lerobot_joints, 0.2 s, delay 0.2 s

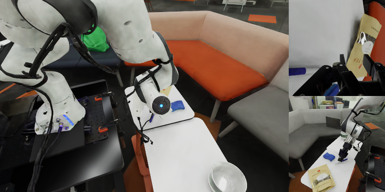R joints -54 42 34 -138 56 149 -61, 422 28 92, 14 75 -65, 28 60 75, 38. Camera 218 -551 699, 20 70 -69, 95 -32 -5
{"j1.pos": -53.6, "j2.pos": 41.9, "j3.pos": 33.5, "j4.pos": -137.5, "j5.pos": 56.0, "j6.pos": 148.9, "j7.pos": -60.9, "grip.pos": 44}

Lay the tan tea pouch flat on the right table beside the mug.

{"j1.pos": -56.9, "j2.pos": 49.0, "j3.pos": 39.3, "j4.pos": -140.3, "j5.pos": 68.3, "j6.pos": 153.3, "j7.pos": -68.5, "grip.pos": 43}
